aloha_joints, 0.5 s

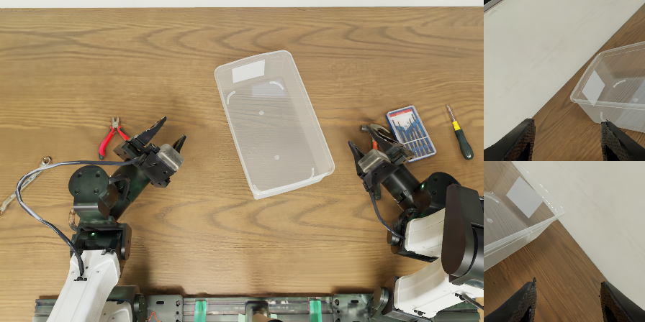R joints -14 101 10 86 -48 -47, 337 -215 133, 84 53 -7, 43 -60 67, 44. L joints 0 58 17 36 35 37, 317 161 217, 82 -56 -9, -51 -66 -56, 45. Camera 26 35 898, 32 -1 -95, -1 -100 0
[-0.007, 1.012, 0.289, 0.627, 0.609, 0.653, 0.48, -0.251, 1.761, 0.183, 1.498, -0.835, -0.813, 0.47]

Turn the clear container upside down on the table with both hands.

[0.019, 1.428, 0.456, 0.935, 0.942, 1.001, 0.47, -0.252, 2.018, 0.484, 1.514, -1.130, -1.153, 0.47]
